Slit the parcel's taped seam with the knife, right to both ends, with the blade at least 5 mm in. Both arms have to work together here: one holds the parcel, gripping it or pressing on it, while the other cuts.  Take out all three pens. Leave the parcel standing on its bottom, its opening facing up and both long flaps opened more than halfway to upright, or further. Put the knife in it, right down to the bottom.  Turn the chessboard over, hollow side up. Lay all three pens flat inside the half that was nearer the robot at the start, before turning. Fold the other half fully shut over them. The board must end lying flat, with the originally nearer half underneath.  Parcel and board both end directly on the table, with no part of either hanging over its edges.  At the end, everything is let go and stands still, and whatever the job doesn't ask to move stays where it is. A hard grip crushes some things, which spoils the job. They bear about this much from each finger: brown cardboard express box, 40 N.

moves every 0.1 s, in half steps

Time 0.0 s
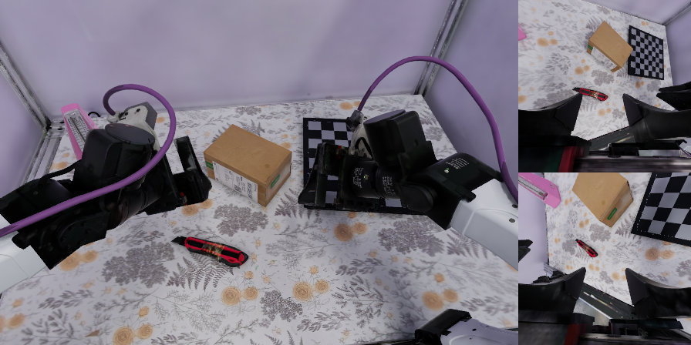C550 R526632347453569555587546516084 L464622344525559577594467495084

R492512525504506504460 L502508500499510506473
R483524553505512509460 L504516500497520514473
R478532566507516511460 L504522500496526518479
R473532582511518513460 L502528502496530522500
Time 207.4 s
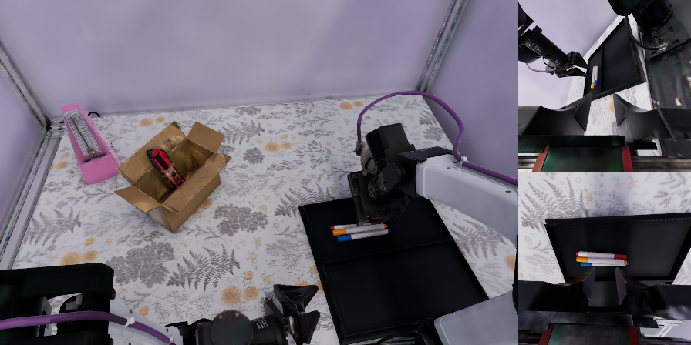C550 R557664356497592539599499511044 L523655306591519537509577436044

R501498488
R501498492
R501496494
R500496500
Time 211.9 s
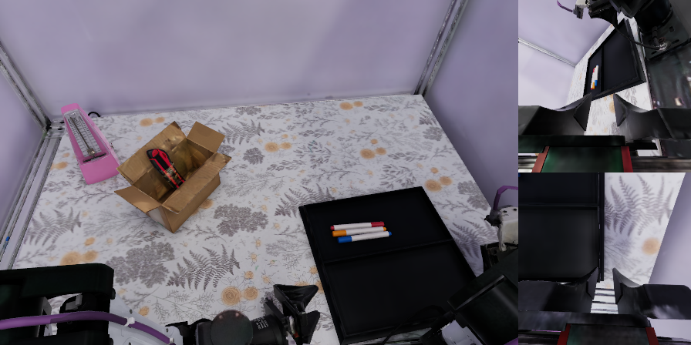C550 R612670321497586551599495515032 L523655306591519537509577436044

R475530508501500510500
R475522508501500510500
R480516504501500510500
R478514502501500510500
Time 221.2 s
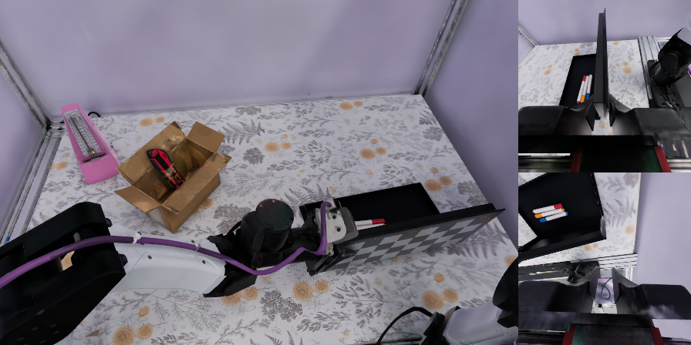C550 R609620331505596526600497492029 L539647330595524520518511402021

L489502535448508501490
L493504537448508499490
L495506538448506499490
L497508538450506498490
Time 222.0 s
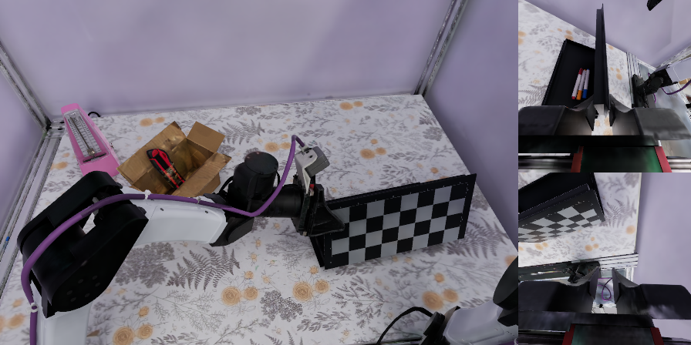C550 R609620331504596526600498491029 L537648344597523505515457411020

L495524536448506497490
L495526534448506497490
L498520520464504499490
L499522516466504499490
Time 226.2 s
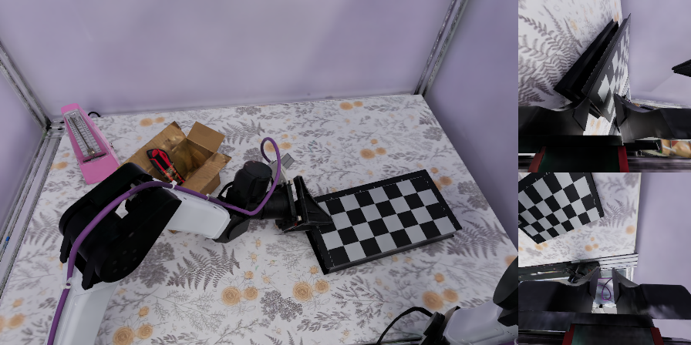C550 R610620331504596526600498491029 L532668354590537523543413474047

L499448534496454502500
L501456536490462501500
L501464538486468501500
L503472538482474500500
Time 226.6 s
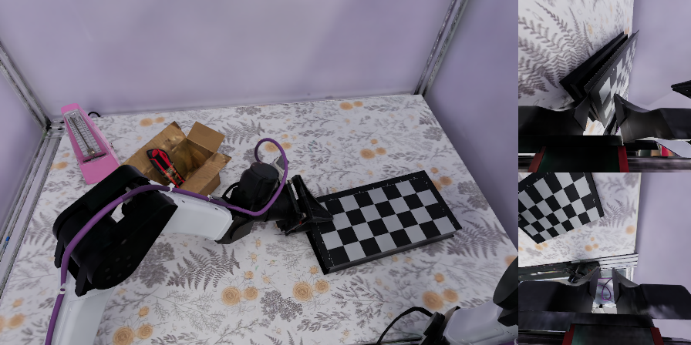C550 R610620331504596526600498491029 L532668355583545532550414491047

L503480538480478504500
L495480534486482503500
L486480527494486499500
L476478520502490496500
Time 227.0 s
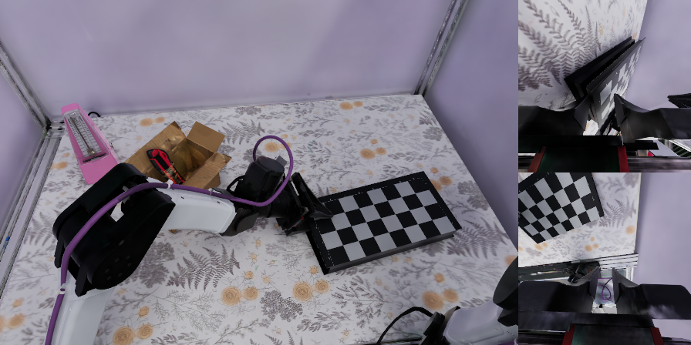C550 R610620331504596526600498491029 L532669356579552531554416504047

L464478517506494497500
L453470510508494497500
L441462505510494497500
L447428489510496497500
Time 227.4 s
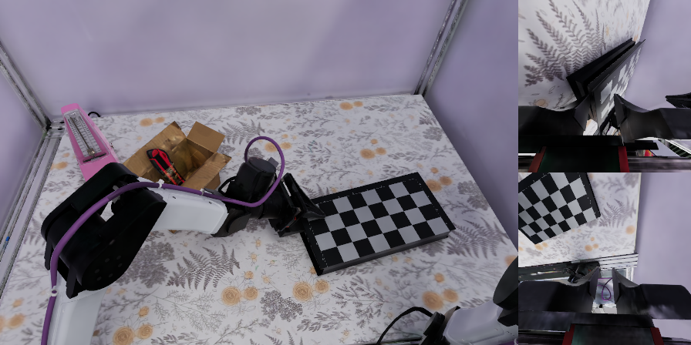C550 R610620331504596526600498491029 L527669355578554531554416508046

L458396476512498497500
L478356460514500495500
L494362475519500490500
L505342468521500486500
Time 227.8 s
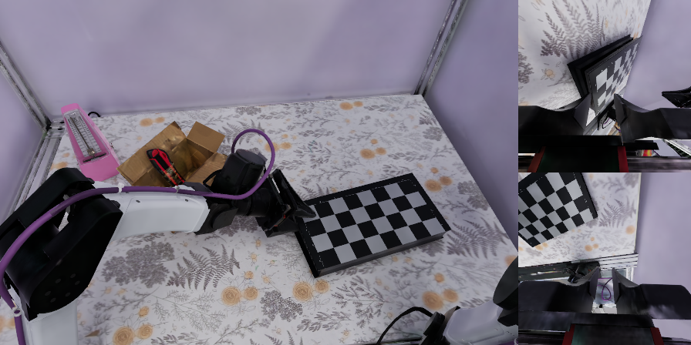C550 R610620331504596526600498491029 L521658350575558531558419510047

L510382479519500486500
L511408489517500485500
L508438503515498487500
L503468510511496493500
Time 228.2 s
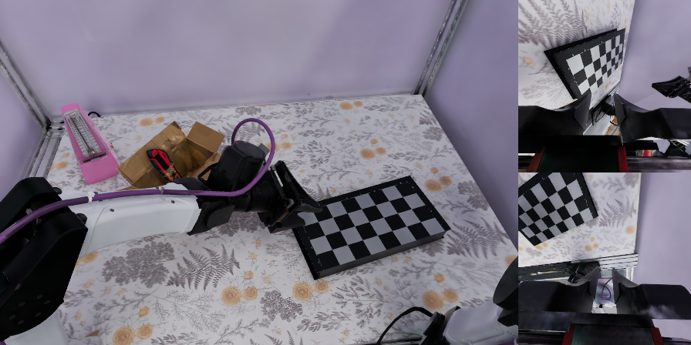C550 R610620331504596526600498491029 L522648346578554532554416507047

L503474510510498495500
L503472510513498493500
L503472512513498493500
L503472510513498493500
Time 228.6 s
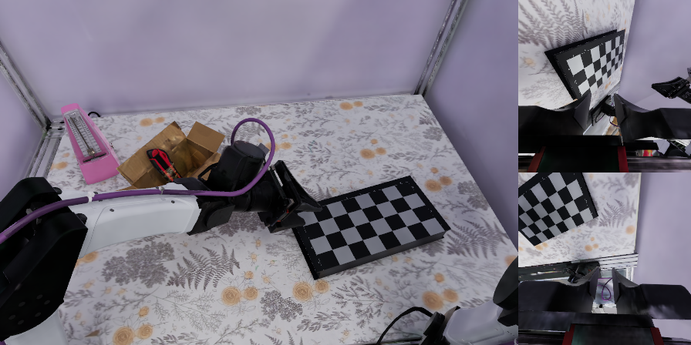C550 R610620331504596526600498491029 L522648347578553533554416507047

L503474508510500495500
L502480504509500495500
L500490502
hold
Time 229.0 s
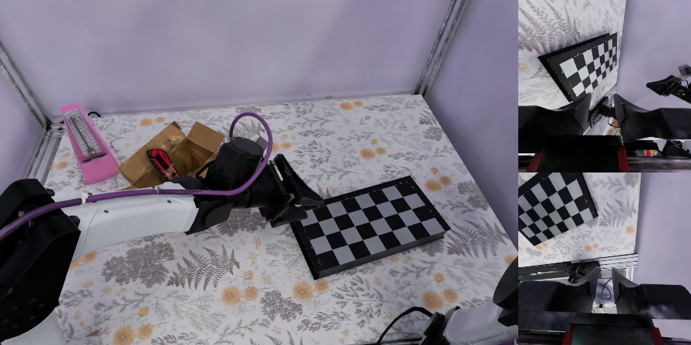C550 R610620331504596526600498491029 L523644348580549536551414503047

L498508498
L496512496
L498510496
L498506498
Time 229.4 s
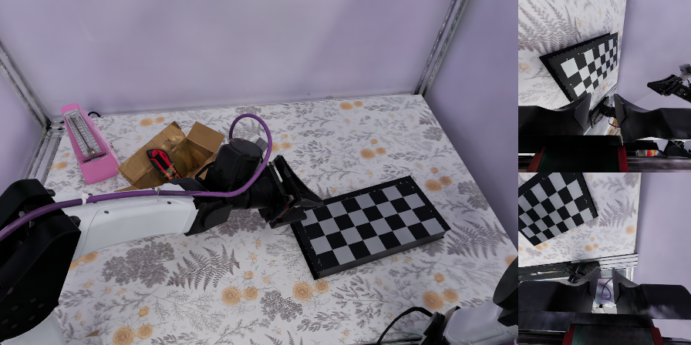C550 R610620331504596526600498491029 L523645348580549536551414503047

L500504500
hold
hold
hold
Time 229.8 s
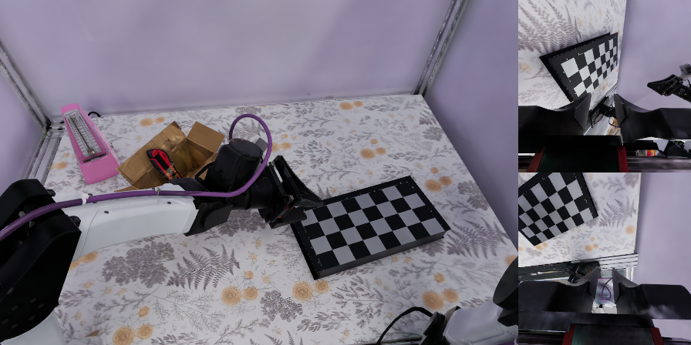C550 R610620331504596526600498491029 L522645348580549535552414503047

hold
hold
hold
hold
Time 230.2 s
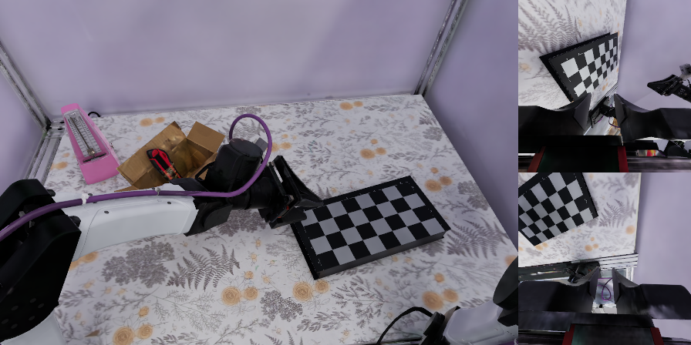C550 R610620331504596526600498491029 L522645348580549535552414503047

hold
hold
hold
hold
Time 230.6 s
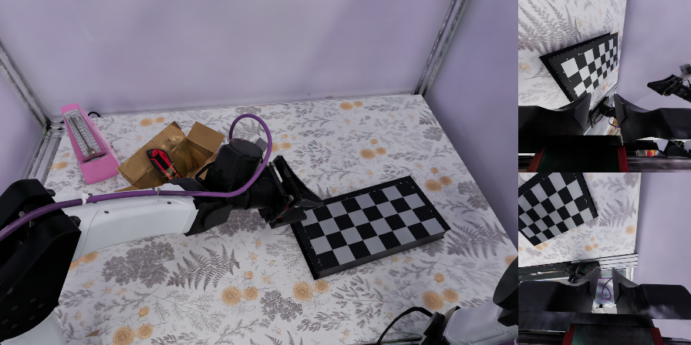C550 R610620331504596526600498491029 L522645348580549535552414503047

done
